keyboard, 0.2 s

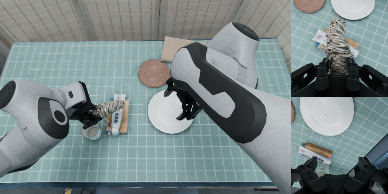R 82 639 241, -39 90 -18, 43 0 -90, 85. L -195 706 241, 39 91 17, 39 0 -92, 34. Camera 860, -2 92 40, 100 2 0

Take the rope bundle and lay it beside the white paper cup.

R> d2 L> a50 f15 w10 e1 x33
